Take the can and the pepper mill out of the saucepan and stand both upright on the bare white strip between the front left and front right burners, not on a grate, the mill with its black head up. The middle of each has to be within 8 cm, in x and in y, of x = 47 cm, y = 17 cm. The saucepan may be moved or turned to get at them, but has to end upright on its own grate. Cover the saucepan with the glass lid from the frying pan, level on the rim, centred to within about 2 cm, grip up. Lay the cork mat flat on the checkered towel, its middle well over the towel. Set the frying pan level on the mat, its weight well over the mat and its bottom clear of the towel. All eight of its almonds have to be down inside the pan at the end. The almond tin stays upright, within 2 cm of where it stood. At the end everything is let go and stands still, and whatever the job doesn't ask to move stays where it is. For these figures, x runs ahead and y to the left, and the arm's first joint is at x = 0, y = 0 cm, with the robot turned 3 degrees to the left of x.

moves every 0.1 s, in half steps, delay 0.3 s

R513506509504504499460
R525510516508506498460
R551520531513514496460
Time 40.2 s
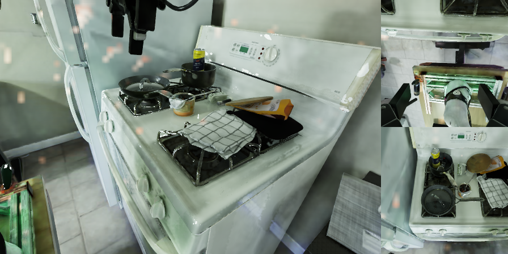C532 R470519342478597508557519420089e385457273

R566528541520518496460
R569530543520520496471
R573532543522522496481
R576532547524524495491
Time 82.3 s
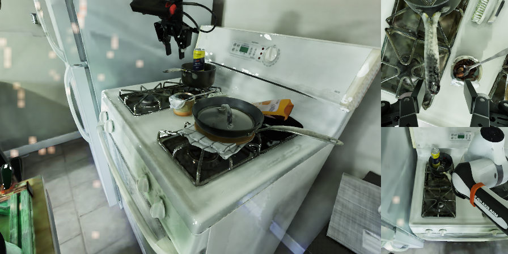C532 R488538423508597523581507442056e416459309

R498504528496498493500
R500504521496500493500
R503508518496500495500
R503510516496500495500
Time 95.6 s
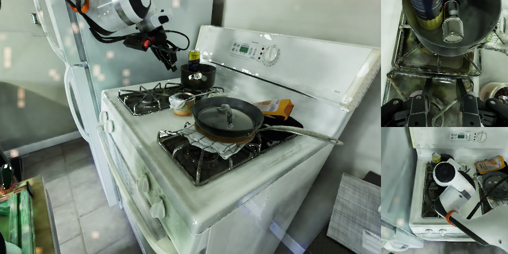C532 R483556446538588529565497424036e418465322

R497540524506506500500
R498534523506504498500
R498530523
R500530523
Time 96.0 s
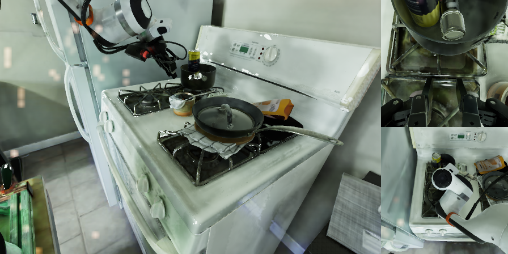C532 R484563447540587528560498420036e419467325

R500530523504502501500
R500532523
R501528525
R499522525
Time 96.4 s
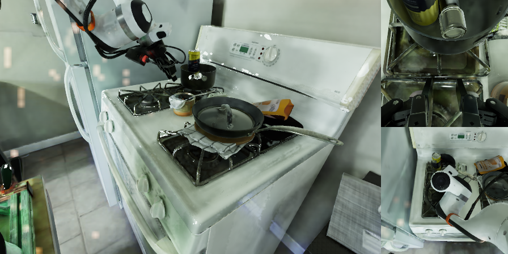C532 R484566447541587528559498419036e419467326

R499516525
R499512525
R499510525
R499510525
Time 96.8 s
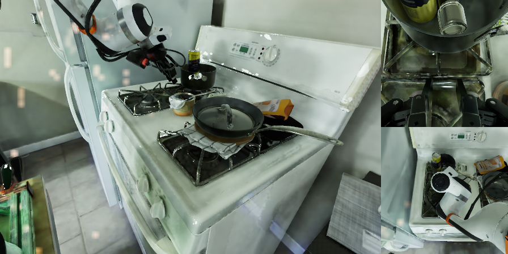C532 R484568447541587528558498418036e420468327

R500510521
R503508516
R503504510
R503500503
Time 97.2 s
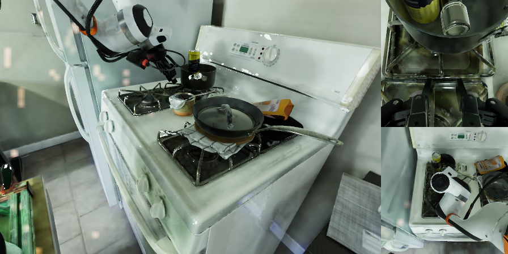C532 R484568448541586528558499419036e420469328

hold
R499498498
R499498496
R497498497
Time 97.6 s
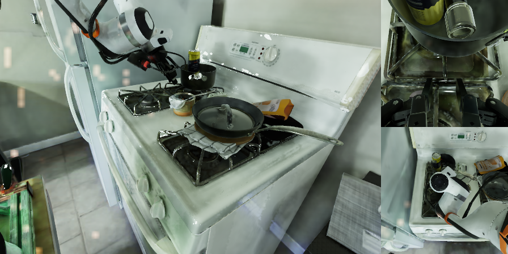C532 R484570451541586529558500419036e421470330

R497498497
R497498497
R499498496
R499498496
R499498496
R509518502
R517538510
R523552514
R527560521
R523546522
R521536523
R519530524
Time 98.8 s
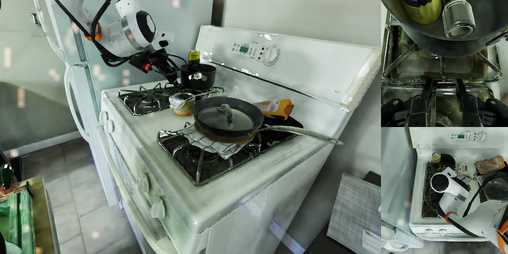C532 R486573450541586529558499419036e422471331

R516522520
R514520519
R511514516
R510510514
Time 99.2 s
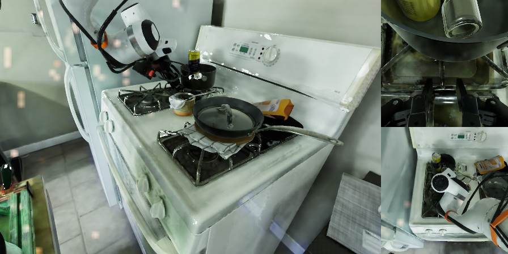C532 R488578452541586529558499419036e423474335

R508508512
R507506510
R507506508502500499464
R507508508502500499464
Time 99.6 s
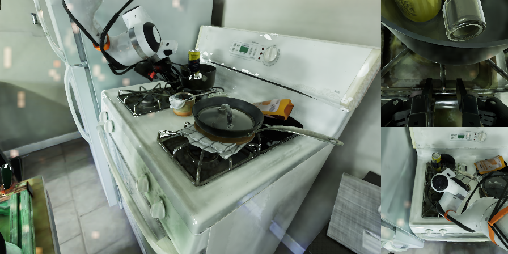C532 R489580453541586529558499419036e424475336

R506508507502500499469
R504506505502500499479
R501504504502500499489
R497502505501500502493
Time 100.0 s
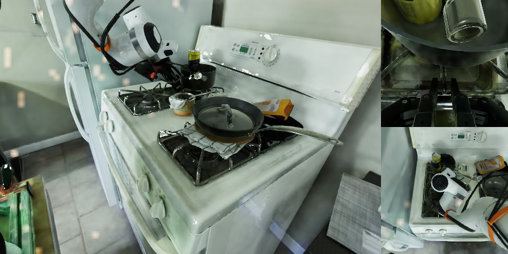C532 R489580453542586529558500419016e424476336

R497502505501500502493
R497502505501500502493
R497502505
R497502505
R497502505
R497502505
R497502505
R495502506
R492502509
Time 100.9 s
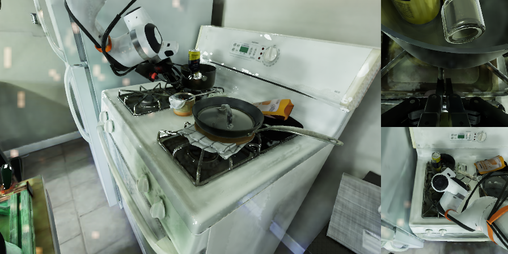C532 R490580454542586529558500419008e424476336

R491502511
R487502512
R485502513
R483502513
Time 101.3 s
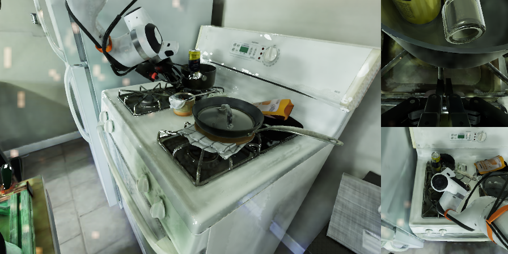C532 R490580455542586530558500419008e425477337

R481502514
R482502509
R481502507
R484502503
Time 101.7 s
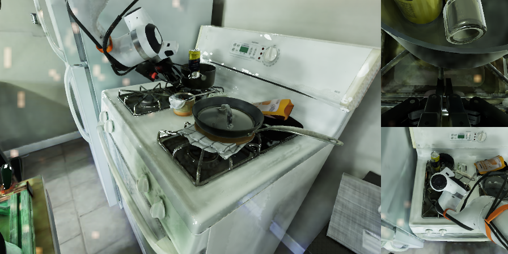C532 R489580457542586531558501419008e425477338

R484502501
R485502498
R485502498
R485502498
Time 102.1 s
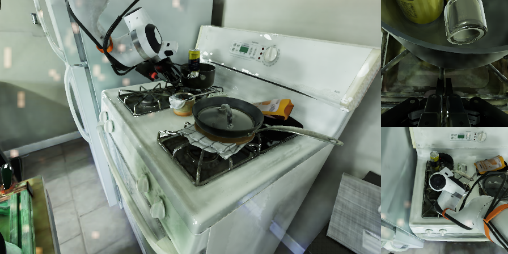C532 R489580458541586531558502419008e425478338

R485502498
R486502496
R490502495
R494502493
R498502492
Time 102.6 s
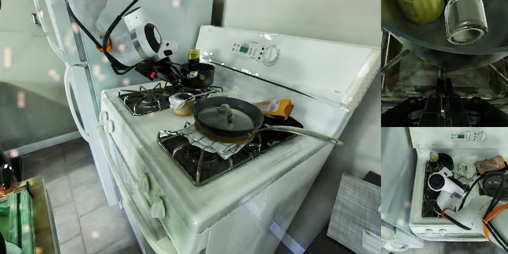C532 R488580458541586530558501419008e425478339

R500502492
R500502492
R500502492
R500502492
R500502492
R500502492
R500502492
R500502492
R497502490
R494502487
R494502485
R491502484
R491502484
R491502484
R494502485
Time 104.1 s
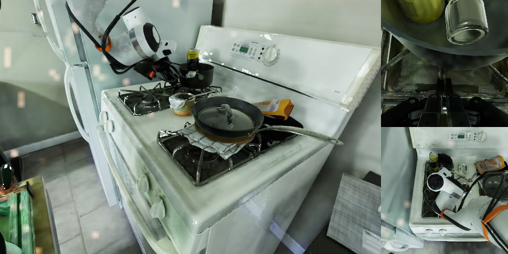C532 R487580459541586530558501419008e424478339

R496502487
R497502488
R497502490
R499502490
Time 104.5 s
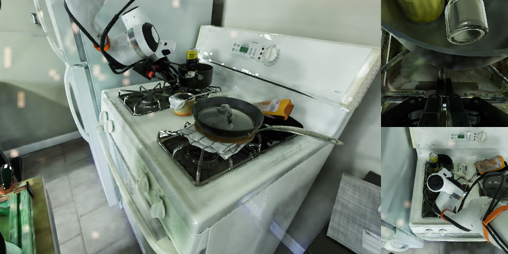C532 R486580458541586530558500419008e424478338

R500502492
R500502494
R502502493
R503502495
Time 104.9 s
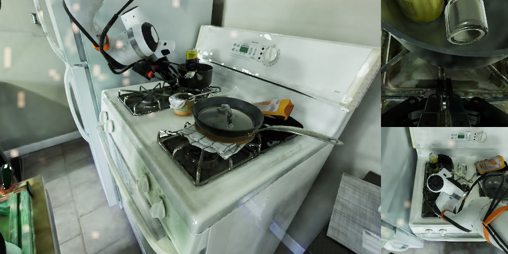C532 R485580457541586529558500419008e424477338

R503502497
R503502497
R504502499
R504502499
